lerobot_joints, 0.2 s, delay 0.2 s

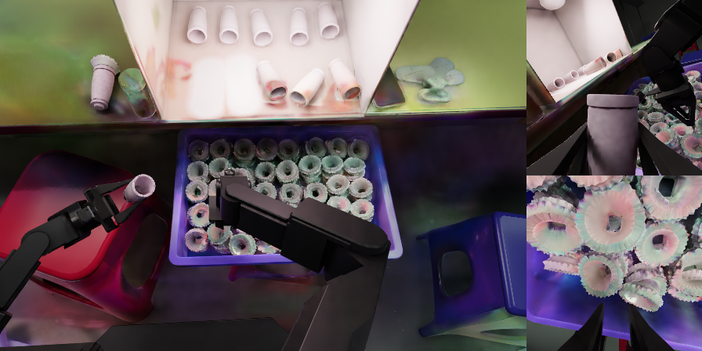R joints -48 27 79 -85 -83 -52 68, 394 -129 -159, -17 12 -98, 0 -99 -12, 24. L joints 17 -28 -32 85 1 -29 28, 436 65 -13, 45 -89 12, -79 -45 -41, 46. Camera 107 -176 750, 42 -5 -91, -5 -100 3
{"right_j1.pos": -47.9, "right_j2.pos": 27.4, "right_j3.pos": 79.4, "right_j4.pos": -84.5, "right_j5.pos": -83.5, "right_j6.pos": -52.0, "right_j7.pos": 68.4, "right_grip.pos": 24, "left_j1.pos": 16.6, "left_j2.pos": -27.9, "left_j3.pos": -32.2, "left_j4.pos": 84.7, "left_j5.pos": 1.2, "left_j6.pos": -29.1, "left_j7.pos": 28.0, "left_grip.pos": 46}

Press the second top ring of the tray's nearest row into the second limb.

{"right_j1.pos": -48.8, "right_j2.pos": 25.5, "right_j3.pos": 81.1, "right_j4.pos": -82.4, "right_j5.pos": -82.3, "right_j6.pos": -52.7, "right_j7.pos": 68.6, "right_grip.pos": 25, "left_j1.pos": 16.6, "left_j2.pos": -27.9, "left_j3.pos": -32.2, "left_j4.pos": 84.7, "left_j5.pos": 1.2, "left_j6.pos": -29.1, "left_j7.pos": 28.0, "left_grip.pos": 1}
